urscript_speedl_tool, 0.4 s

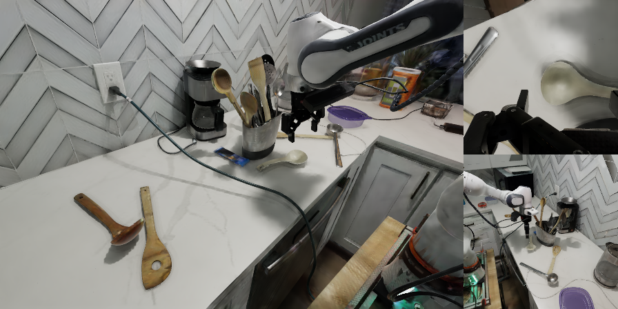R 252 342 656, 22 97 6, -87 23 -43, 83. Camera 465, 3 54 84, 100 -5 0

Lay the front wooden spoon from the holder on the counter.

speedl(in_tool([-0.044, 0.020, -0.076, -0.17, -0.26, -0.32]), a=5)
rq_move(122)
